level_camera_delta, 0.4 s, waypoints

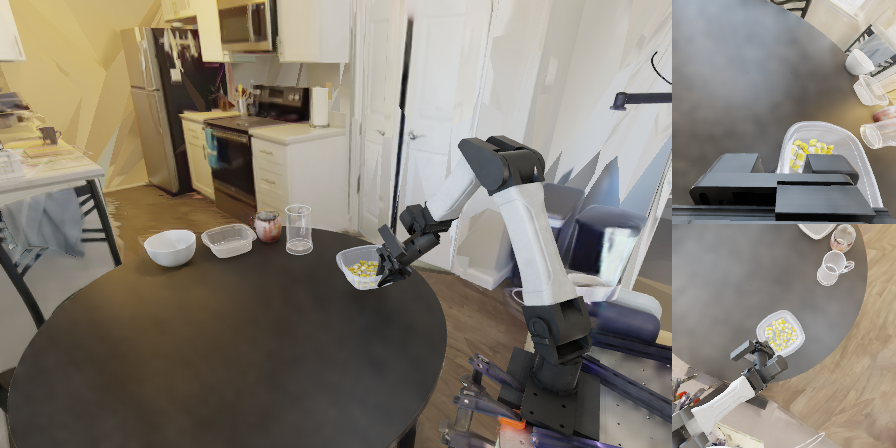R 120 547 835, -76 65 -2, -35 -39 85, 14. Camera 625, 0 41 91, 100 0 0

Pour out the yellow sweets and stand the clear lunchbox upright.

R462485439484520495486
